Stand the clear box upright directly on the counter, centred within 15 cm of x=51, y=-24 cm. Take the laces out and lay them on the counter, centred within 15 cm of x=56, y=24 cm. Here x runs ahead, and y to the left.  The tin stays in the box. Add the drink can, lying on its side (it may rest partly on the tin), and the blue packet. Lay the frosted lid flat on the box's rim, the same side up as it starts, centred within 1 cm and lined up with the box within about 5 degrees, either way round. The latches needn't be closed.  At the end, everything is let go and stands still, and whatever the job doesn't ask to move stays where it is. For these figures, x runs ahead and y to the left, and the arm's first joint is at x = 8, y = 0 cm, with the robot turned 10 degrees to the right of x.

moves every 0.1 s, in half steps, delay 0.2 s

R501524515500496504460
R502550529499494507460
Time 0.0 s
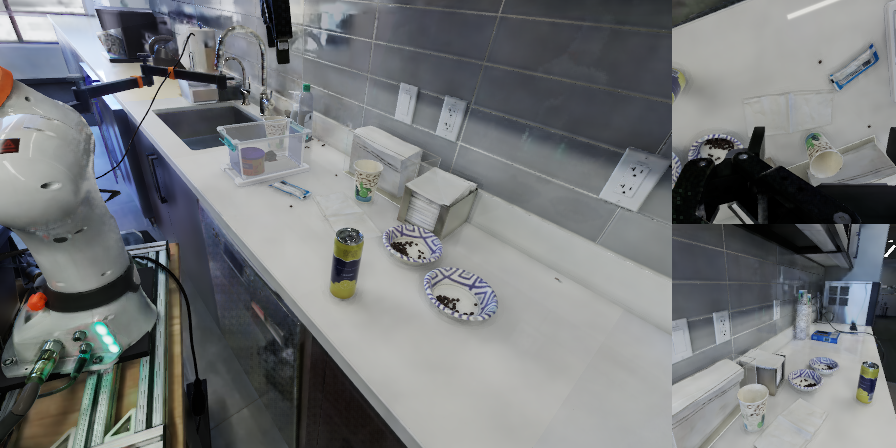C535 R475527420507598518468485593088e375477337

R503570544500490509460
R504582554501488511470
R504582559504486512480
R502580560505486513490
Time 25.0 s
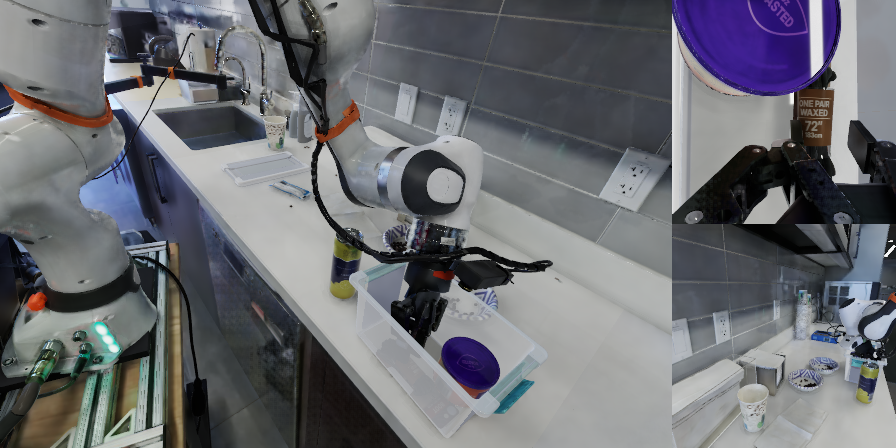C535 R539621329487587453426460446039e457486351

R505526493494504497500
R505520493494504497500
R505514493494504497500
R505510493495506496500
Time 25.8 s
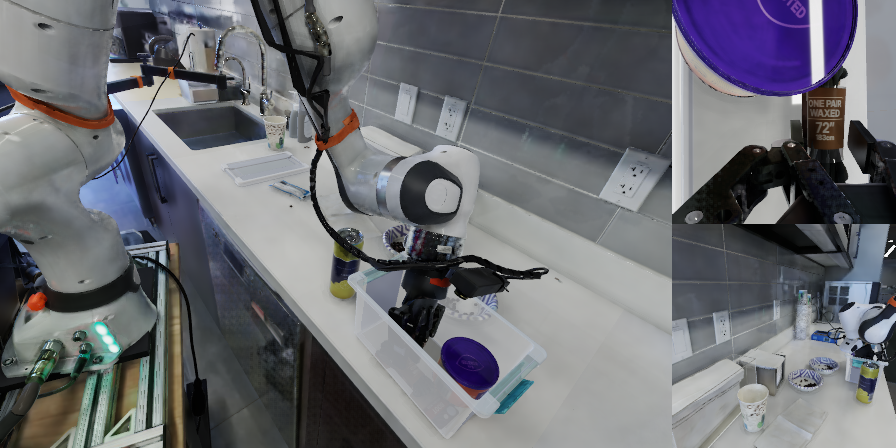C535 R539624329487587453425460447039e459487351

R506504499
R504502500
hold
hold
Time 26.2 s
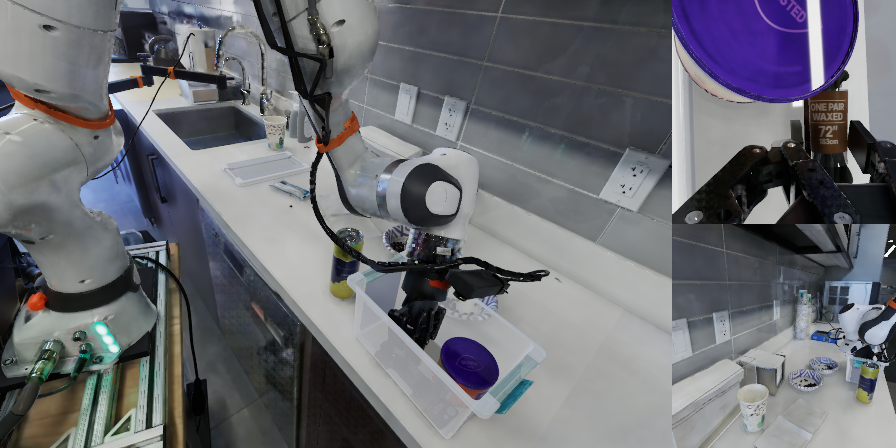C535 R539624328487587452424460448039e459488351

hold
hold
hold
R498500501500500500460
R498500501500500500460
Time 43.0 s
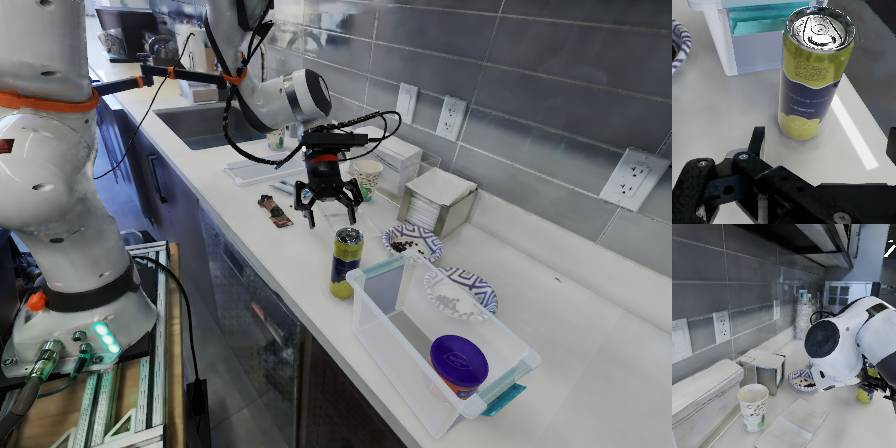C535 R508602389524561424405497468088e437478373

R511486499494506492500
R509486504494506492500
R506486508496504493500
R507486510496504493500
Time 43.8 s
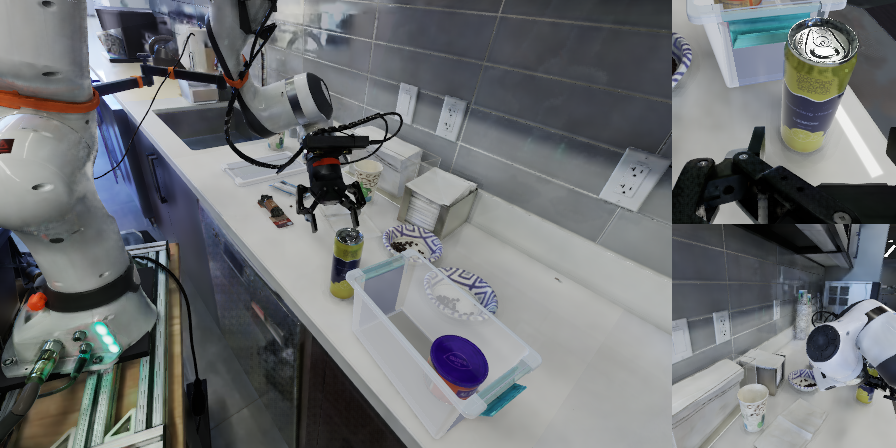C535 R509601387524558422405499469088e438478373

R502496512
R500500509
R499502503
hold
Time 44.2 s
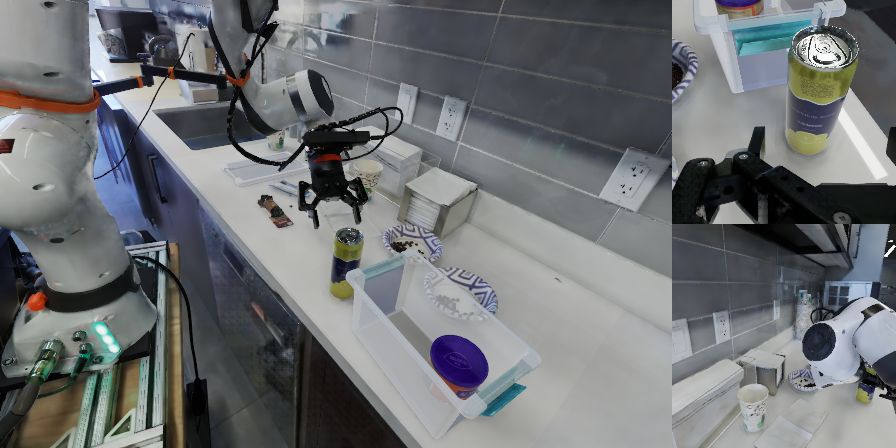C535 R510600389525557422405500470088e439479373

hold
hold
hold
hold
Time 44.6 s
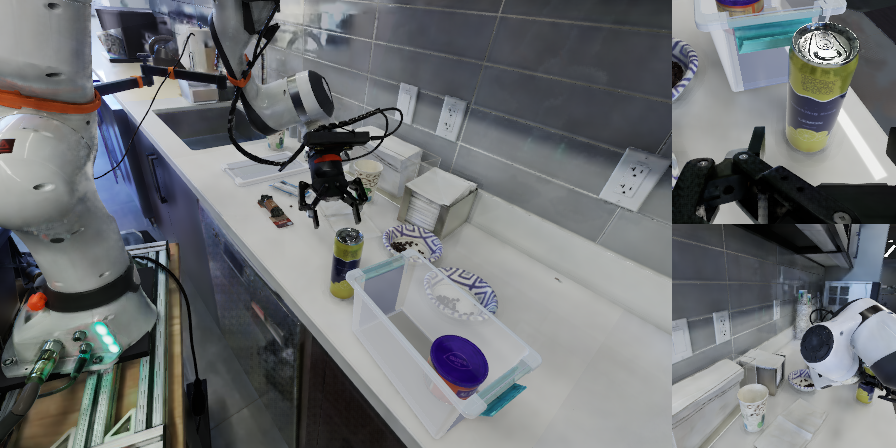C535 R510600389524557421404500470088e440479374

R505514479
R508528460
R514542441
R517554430
R517560430
R516560433
R512550446504496500500
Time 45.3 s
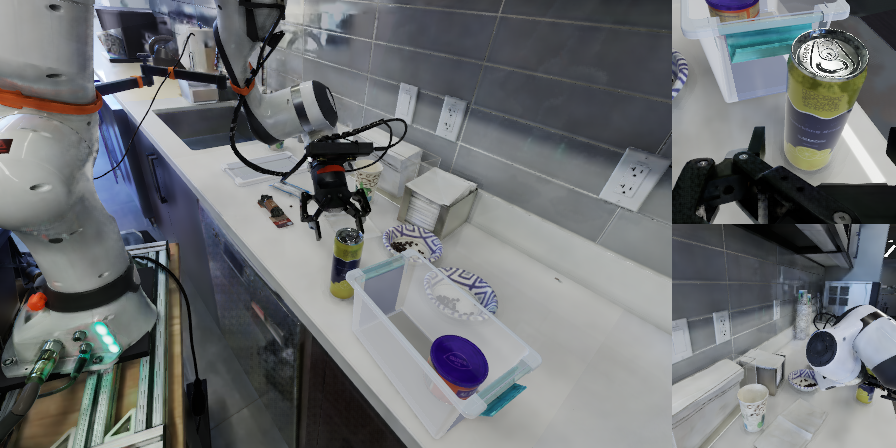C535 R512605380523555420404499472088e442480373

R509540461504496500500
R506532472506496499500
R505528479506496499500
R503522485506496499460
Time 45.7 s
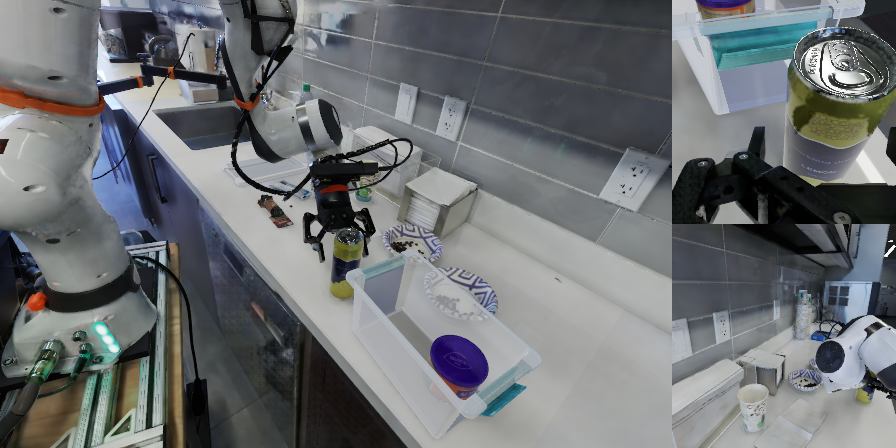C535 R514611372523555420404499472088e444481372

R502518490506496499460
R500514496507496501460
R501512497505498502460
R500512496505498502460
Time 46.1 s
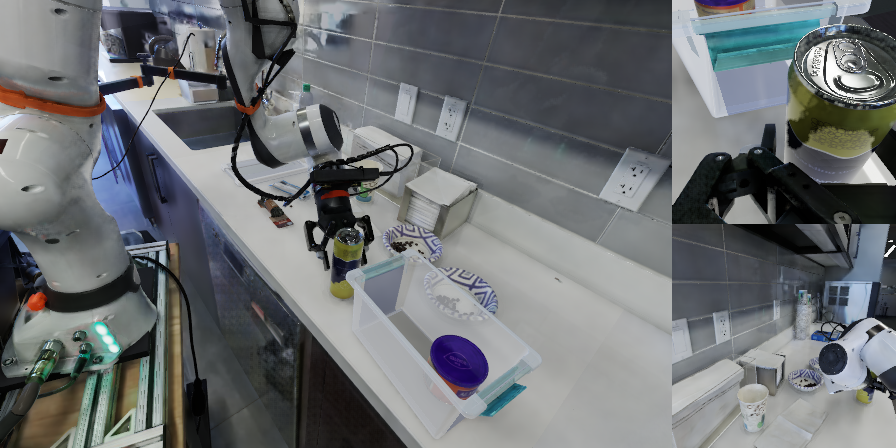C535 R514612371524555420404500471064e445481371

R500512496505498502460
R500512496505498502460
R498512496505498502460
R496512497
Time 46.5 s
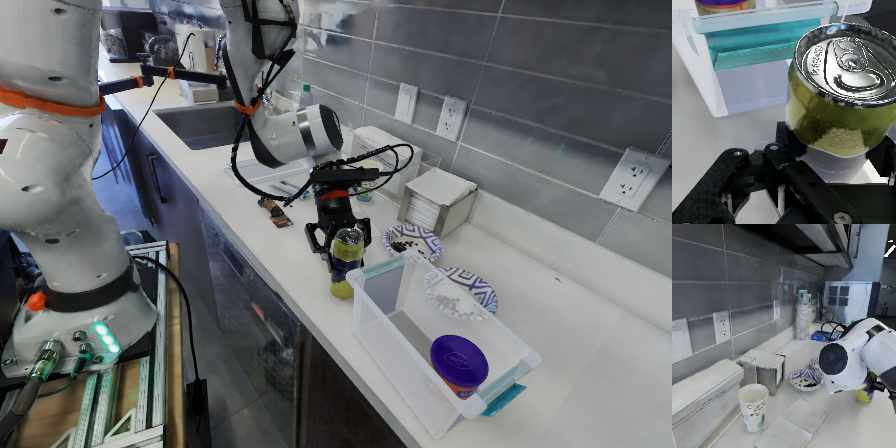C535 R515612371524555420404500471058e445481371

R497512499
R497512499
R497512499
R496478500
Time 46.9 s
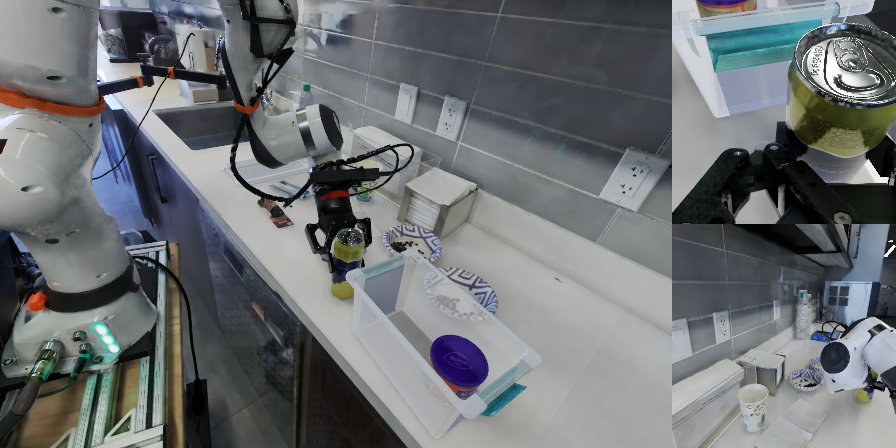C535 R515612371524556421404500471058e444481371

R496446502
R496412502
R495380503
R492392502
R487414498
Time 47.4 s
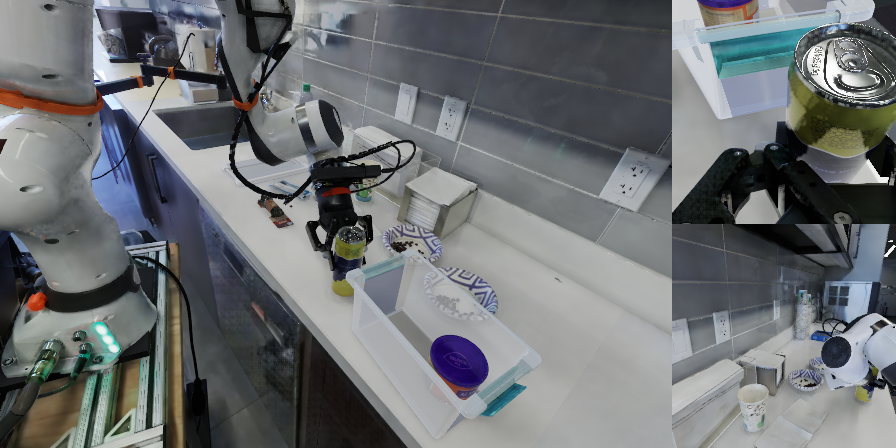C535 R516607371524558422404501471058e441479369

R483442493495500503490
R483460493493500504490
R485468497493500504490
R487468498493500504490
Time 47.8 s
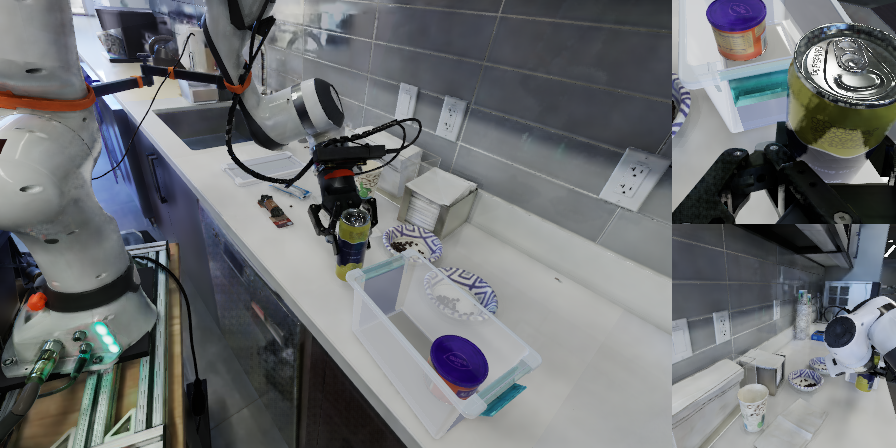C535 R516601371526559423405502470058e435476367

R490468498495500503490
R493474499
R497484499
R497494499
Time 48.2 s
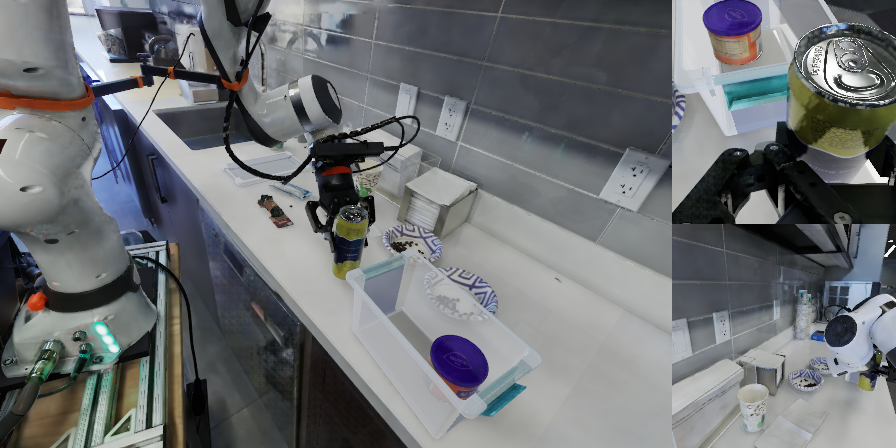C535 R514598371525558422405500470058e434475367

hold
R500504500
R500504500
R503504501
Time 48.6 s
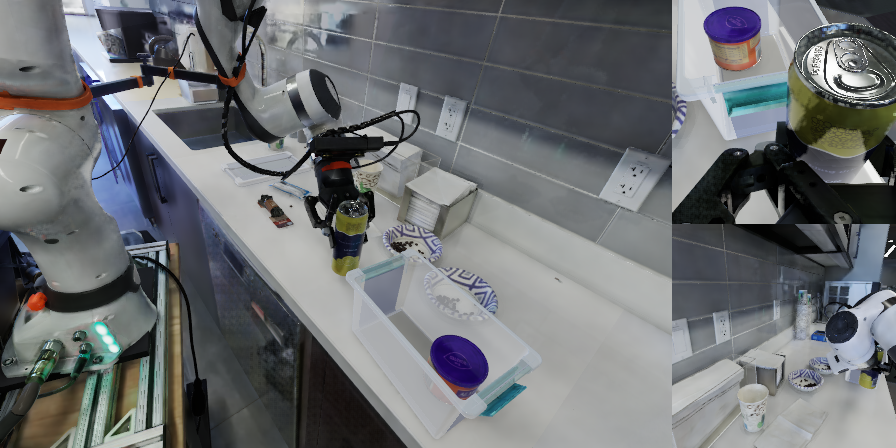C535 R514596371525557422405500470058e432474366

R503504501
R503504501
R503504501
R503504501
R503504501
R503504501
R507478496514508504490
R513452491529514507490
R521428484541518510490
R529410478549520511490
R533406473552520509490
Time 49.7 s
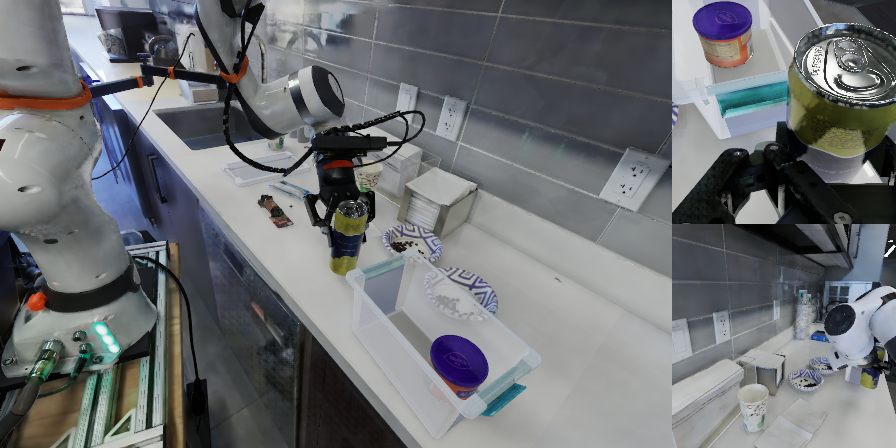C535 R514594370517565426403498476058e429473364

R533414473552518509490
R537428471553516506490
R540440470553516506490
R547450464552516504490
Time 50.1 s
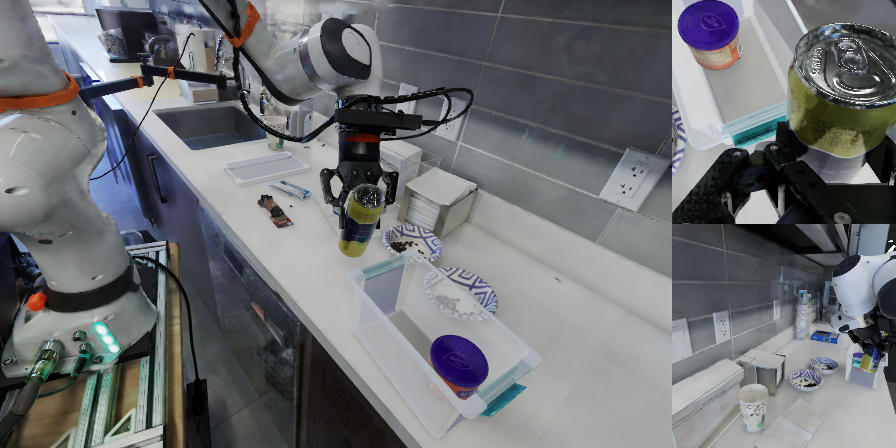C535 R518581365504582443401496488058e420470358

R552456461552518504490
R560466455553518501490
R565472452552518500490
R573480446551520498490
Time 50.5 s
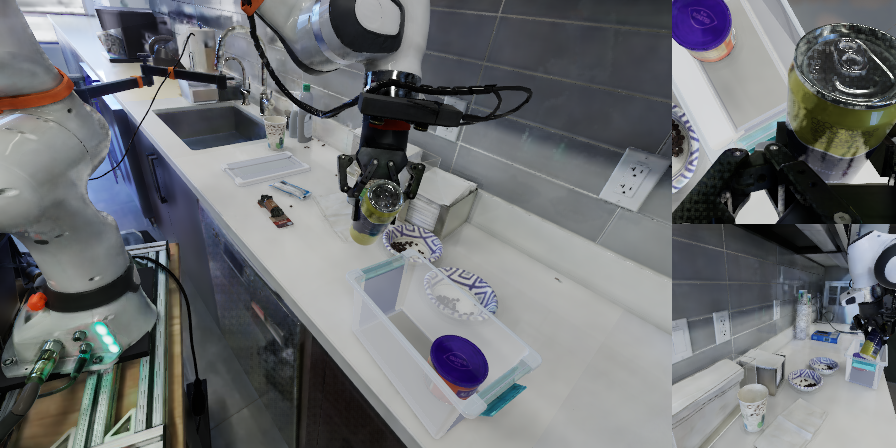C535 R522574359495594466400493498058e417470354

R578486443551520498490
R583496443548520497490
R585502442546518498490
R578518447539516497490
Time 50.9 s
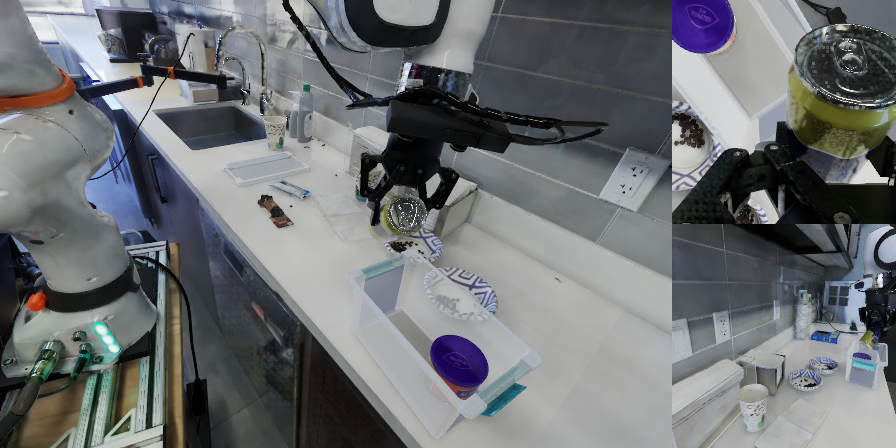C535 R529571351491599493401491507058e420470351

R571528455533514498490
R557548467524510499490
R547562477517506498490
R538578487510504497490
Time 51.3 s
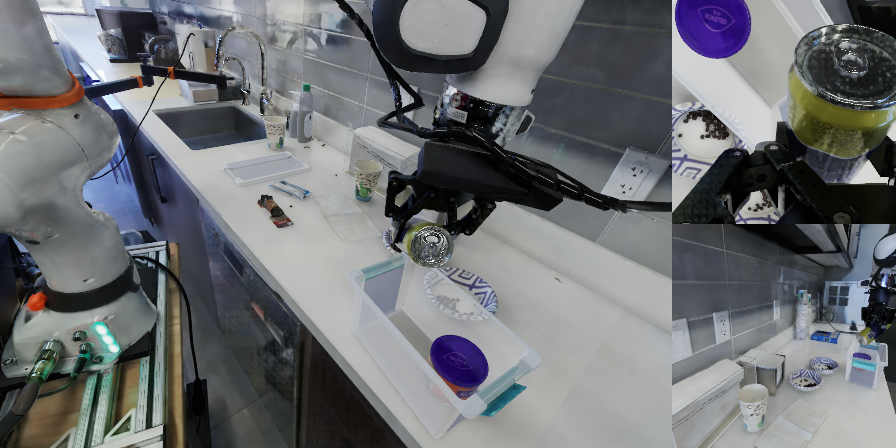C535 R536575344491599512402489513058e429472349

R531586490504502495490
R525592491
R519596492
R514598493
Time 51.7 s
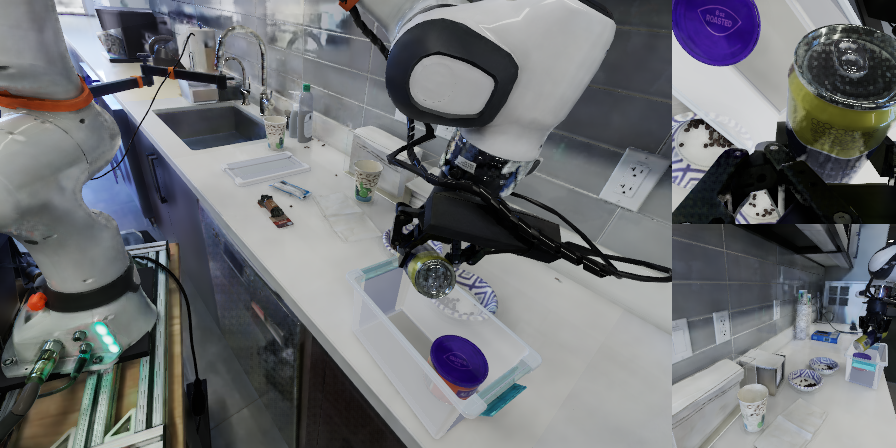C535 R539587343490598516402487514058e436474349

R512598493
R512592496
R512582496
R512568496
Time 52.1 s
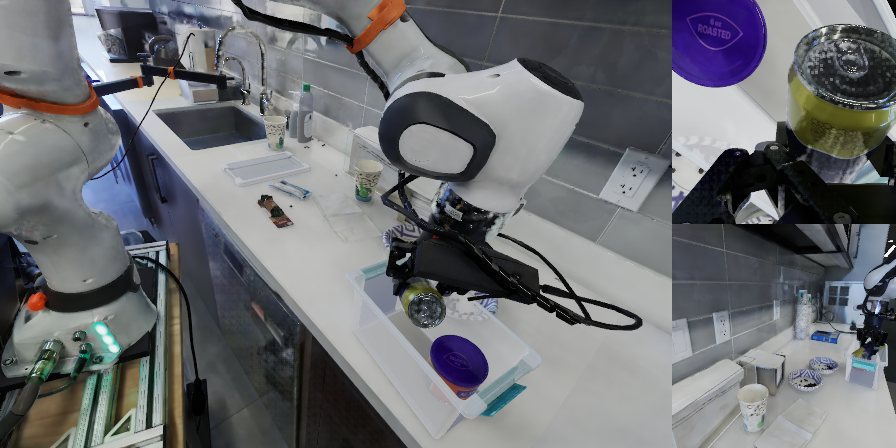C535 R539601343489598516402487514058e443477349

R513556495506502494490
R513544495510502493490
R512534493510502493490
R511528492512502493490
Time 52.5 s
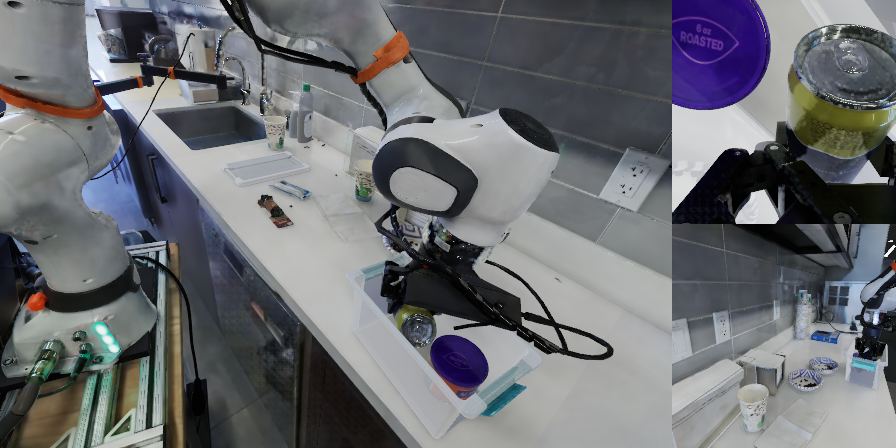C535 R539610343489598518402487514058e448480349

R511524492514502493490
R512522493514502493490
R512522493514502493490
R511522494516502492490
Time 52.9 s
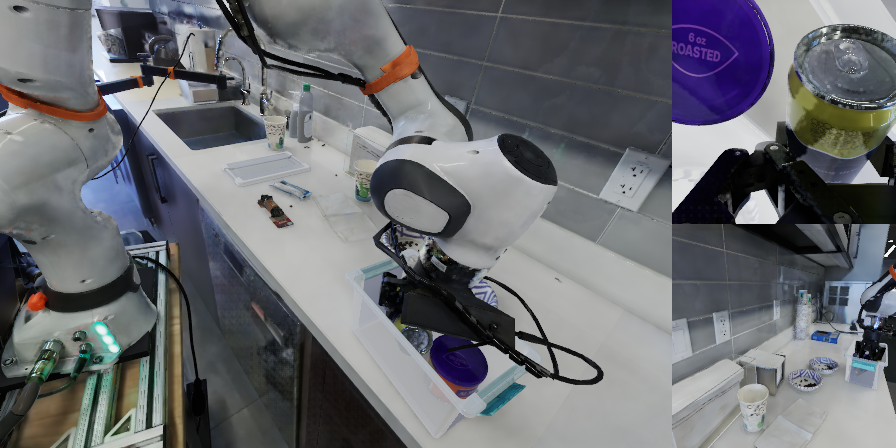C535 R538614343490596525402487513058e450481348

R512522496517502493490
R512518493511502494490
R511512494507500496490
R513506495503500496514
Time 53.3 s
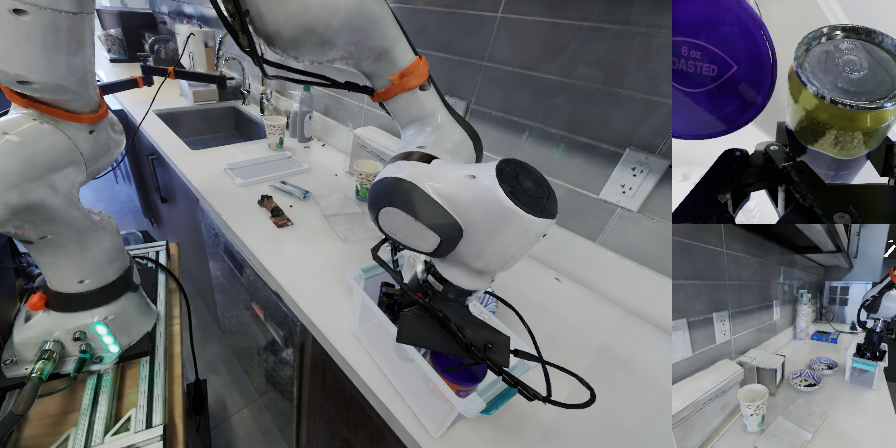C535 R538617343492594532402487513058e452482346

R513502495503502496510
R513500495503502496510
R511502494
R505504493
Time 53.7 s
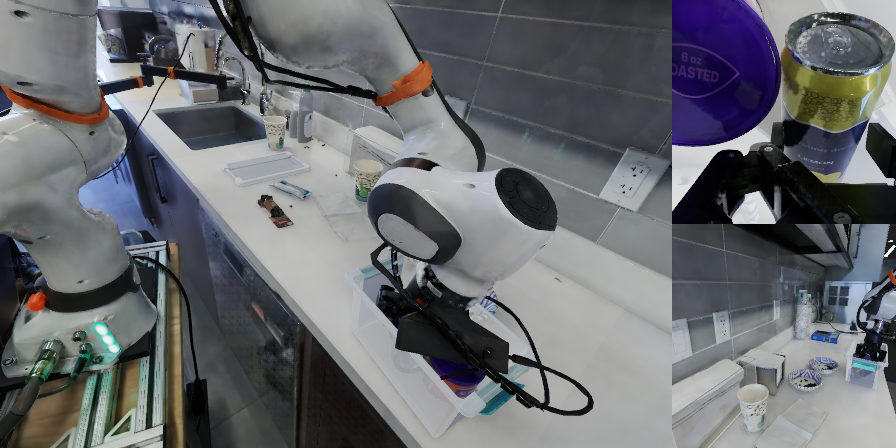C535 R539617343493594533402488512068e452483346

R502508495
R501508497
R500508500
R502506499
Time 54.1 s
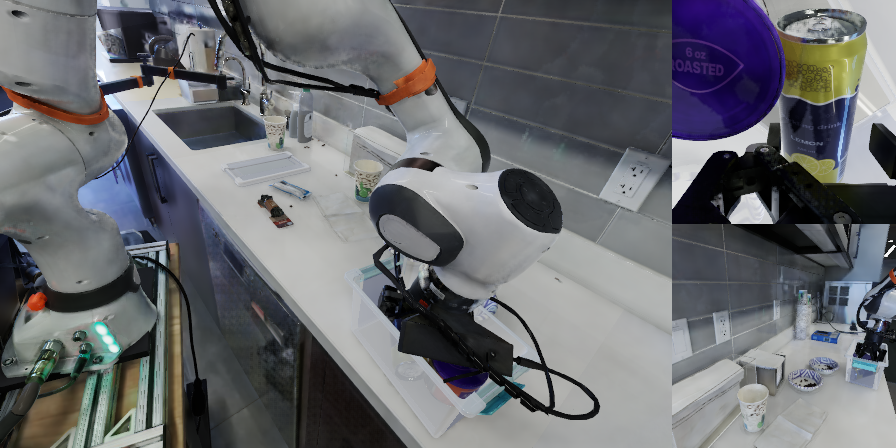C535 R540617343493594534402489513068e452483345

R502504499
hold
hold
hold
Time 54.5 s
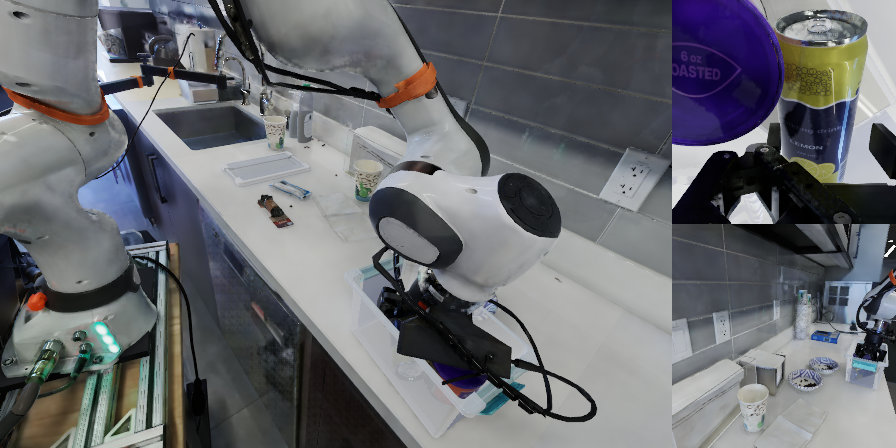C535 R540617343493594534402488513068e453483345

hold
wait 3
R500456500
R500414500
R496372502
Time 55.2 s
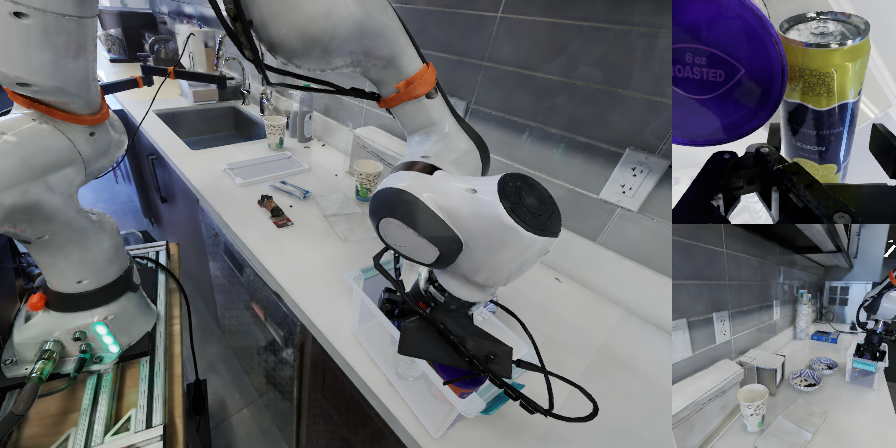C535 R540617342494594534401489513068e452482345

R487344500
R478336501
R472340499497502506500
R458372520495496507500
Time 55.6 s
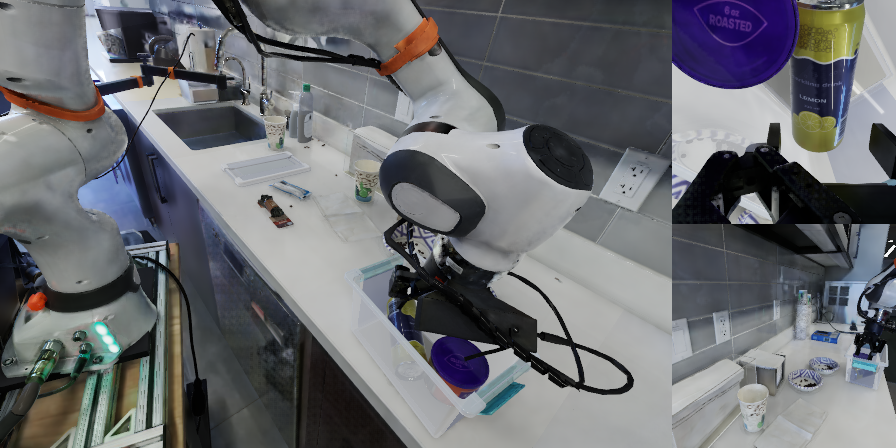C535 R543599344496594535401492511068e445479346

R451400540492492506500
R441440563490488507500
R434468580488486507500
R429488580488484507500
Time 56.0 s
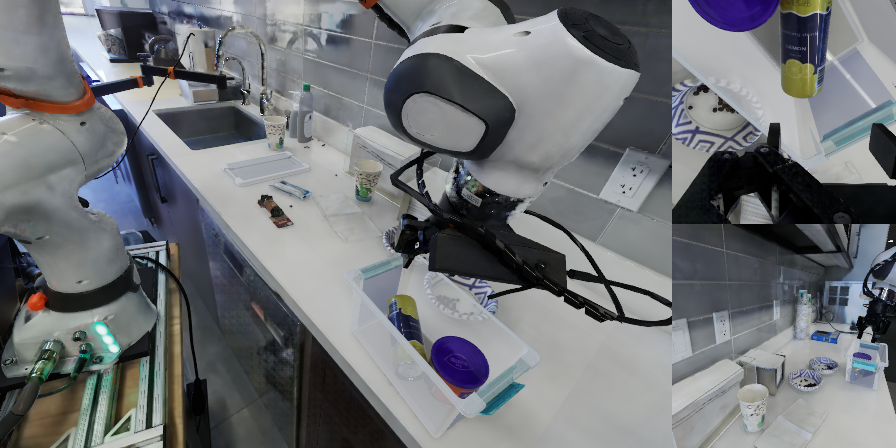C535 R541582348496594534400493507068e436474347

R427494580488484507500
R428494574488484504500
R433494570488486502500
R435494570487486500500
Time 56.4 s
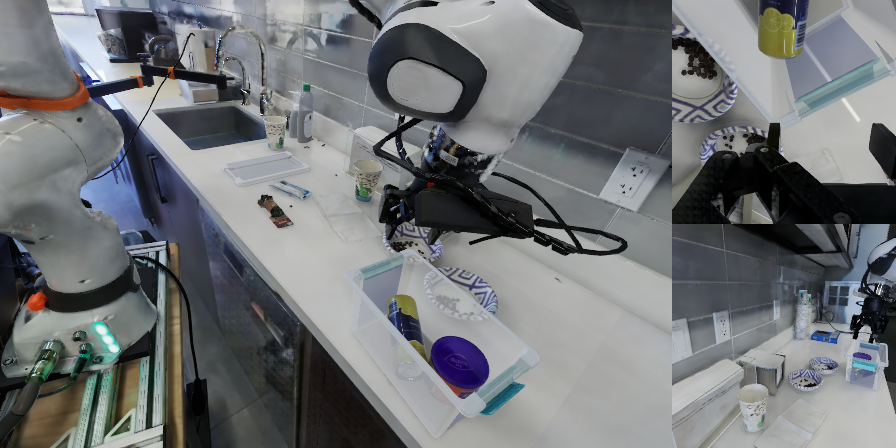C535 R534581362491595531400492495068e430472350

R438496571487486498500
R439498568487486498500
R439502568486486496500
R439504568486486496500
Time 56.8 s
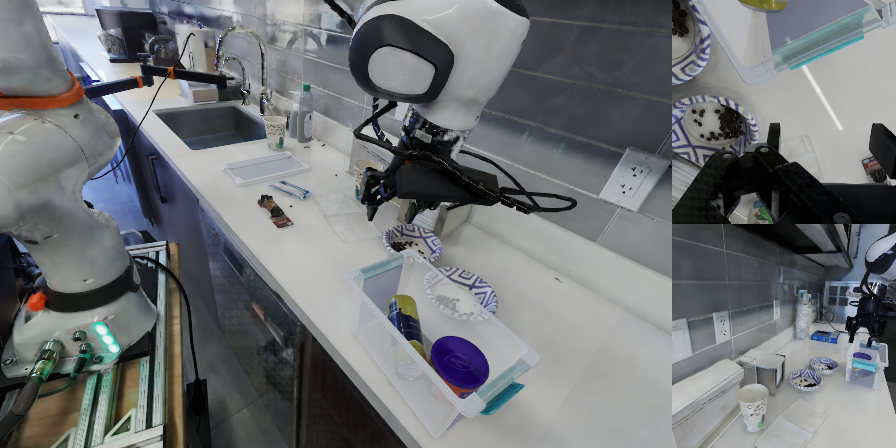C535 R528581375488595527401492485068e425471352

R442506565486486496500
R443510564486486496500
R443514564487486493500
R446516560487488493500
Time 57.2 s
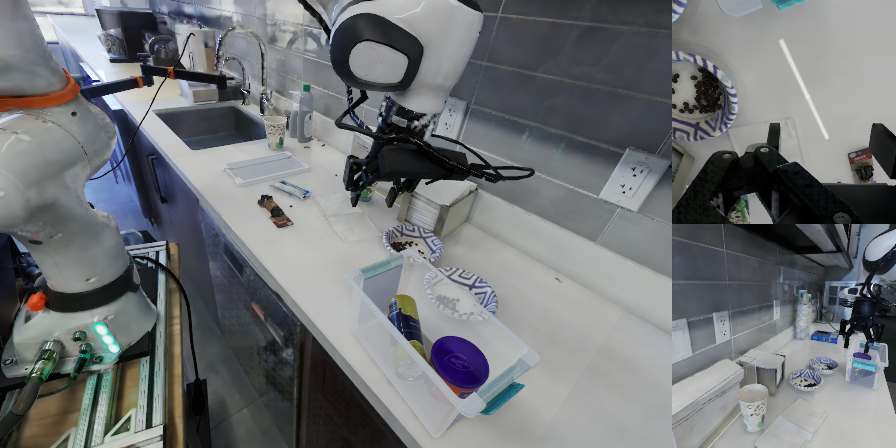C535 R521582388487596523403493475068e421470354

R447518562487488493500
R447520562489486492500
R449520561490486494500
R449520561490486494500
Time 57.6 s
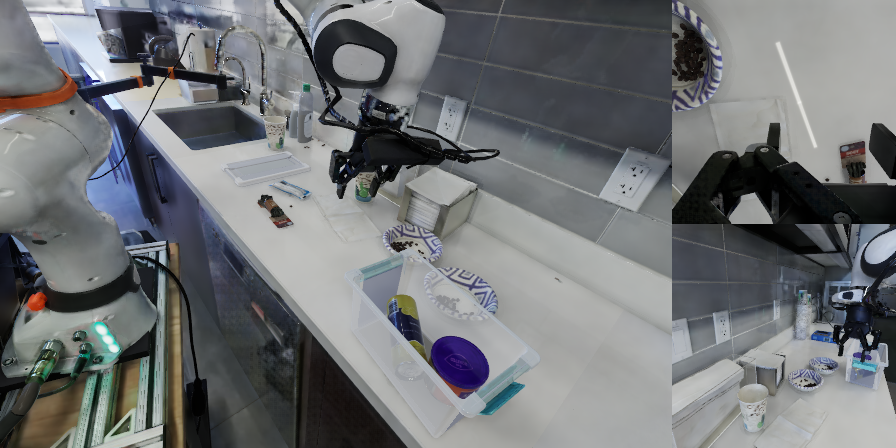C535 R515585401488597520406495466068e419470356

R450522563489486492500
R453522561489486492500
R454524563489486492500
R455526565489486492500
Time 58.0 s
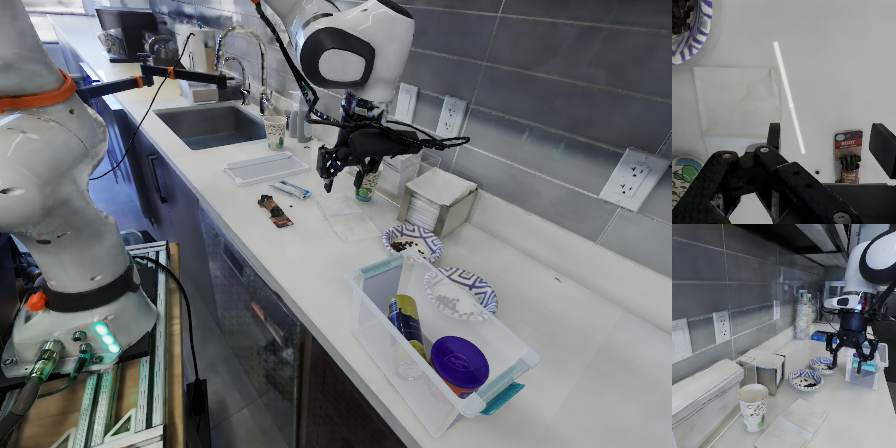C535 R508588413488598517410497456068e418470358

R458528563489488492500
R459530564489486492500
R460530566490486494500
R462530565490486494500
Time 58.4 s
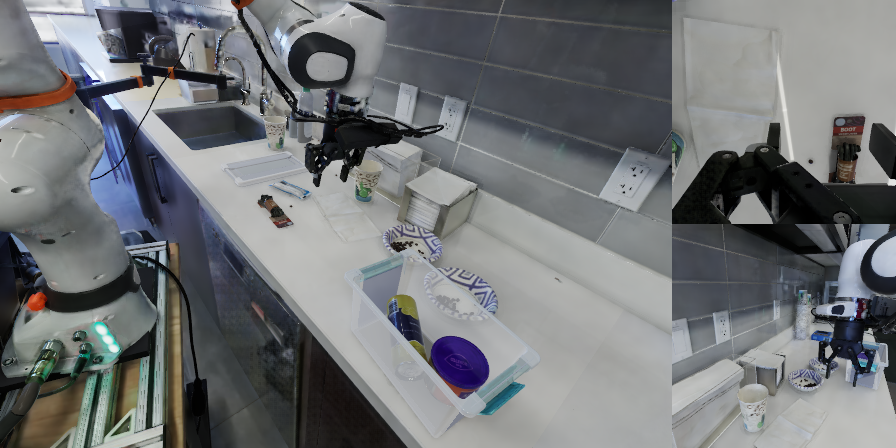C535 R502591424490599514415499448068e418470360

R464530569490486494500
R466528572492486493500
R470526575492486493500
R469526578492486493500
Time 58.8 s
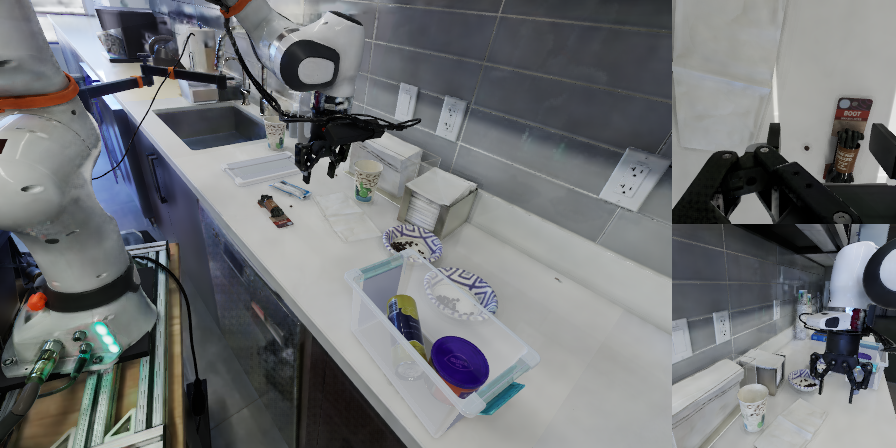C535 R495595435491599510420499439068e421471363

R470528579492486493500
R470528577492486493500
R470528579492486493500
R471528581492486493500
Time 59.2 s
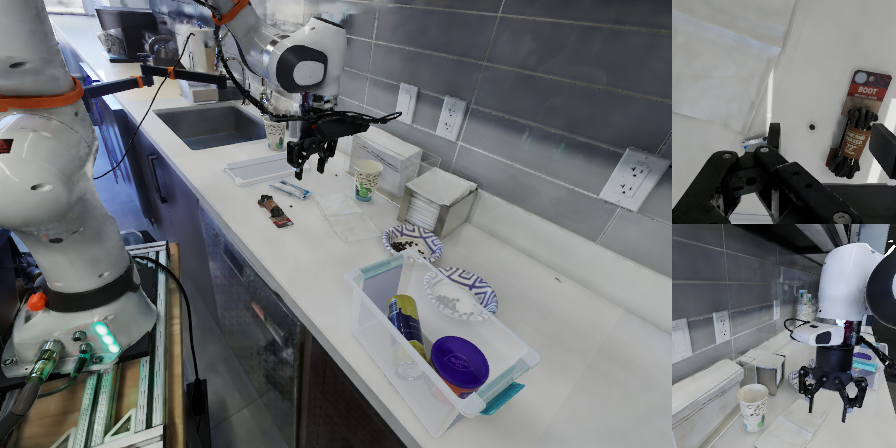C535 R489599447493599507427500432068e424473367

R472528580494486492500
R471528583494486492500
R472528580494486492500
R475526577494488492500
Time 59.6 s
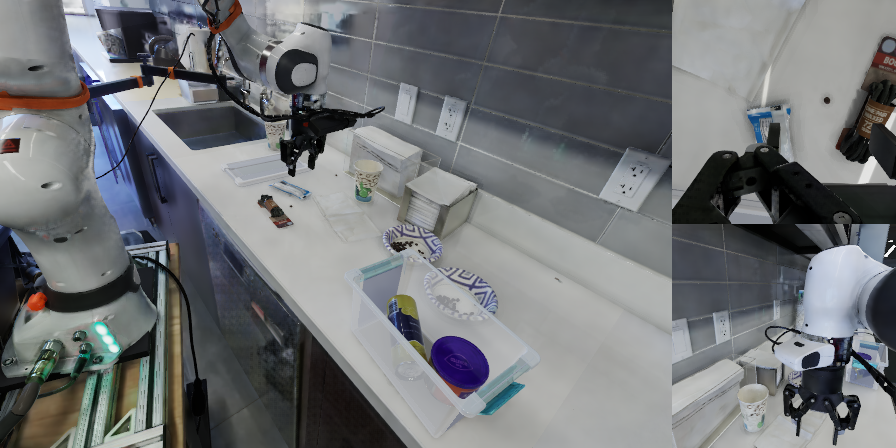C535 R483603459495600505434501424068e429475373

R483520559494492494500
R488518549494494494500
R492516540494496494500
R492514536494496494500
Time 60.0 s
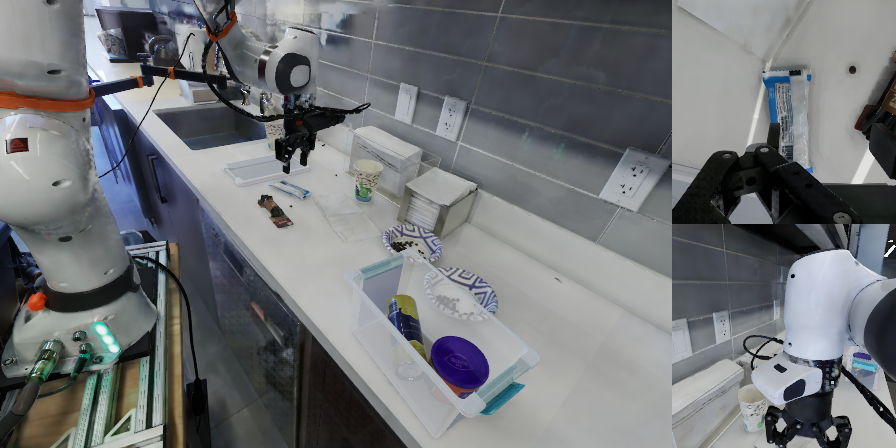C535 R478606469497600503441501419068e433478378

R492512532494496494500
R493510526494498494500
R496508522494500494500
R498508517493500495500
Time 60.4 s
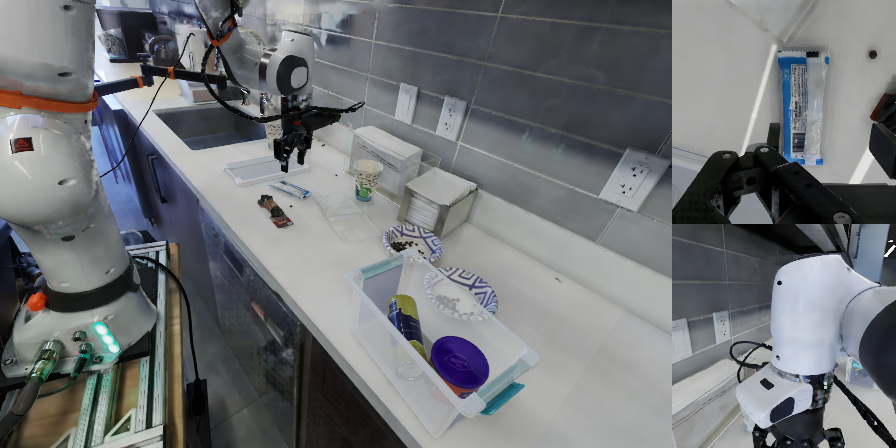C535 R476608475498600503444501417068e435480381

R497506515493500495500
R497506515493500495500
R497506511493502495500
R500504504494502497500
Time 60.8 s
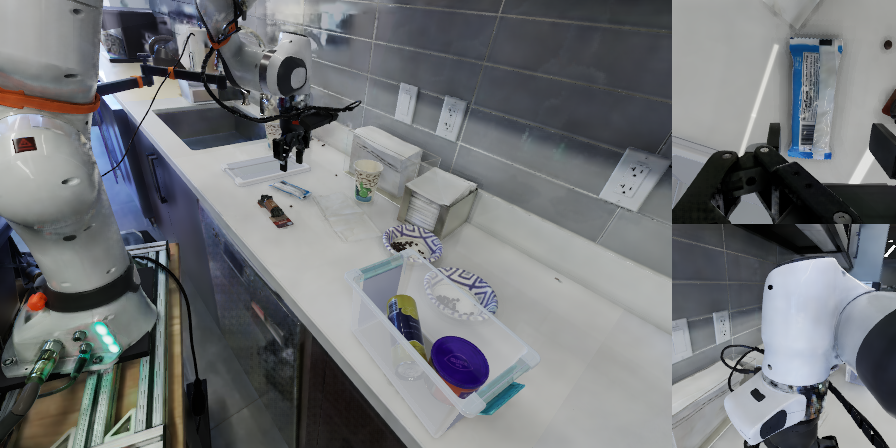C535 R475609478499600503446502416068e436481383

R502502499494504497500
R504500495494504497500
R505498493493504495500
R504498491493504495500
